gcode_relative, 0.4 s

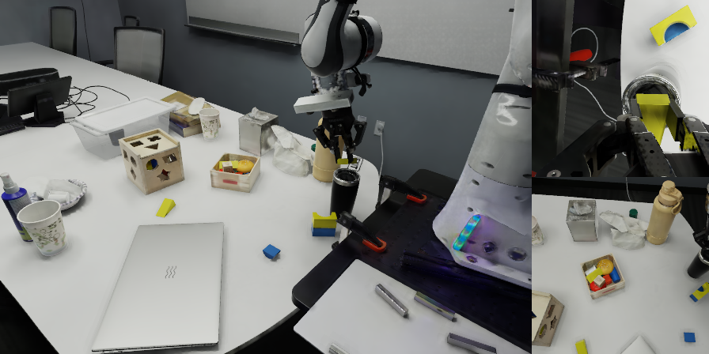R 329 -101 195, -33 1 -94, 93 16 -33, 29. Camera -13 594 599, 56 -64 -53, -75 -67 1

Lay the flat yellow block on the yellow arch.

G91 G1 X0.1 Y25.5 Z2.4 A-9.6 B-1.3 C-12.8 S0.1
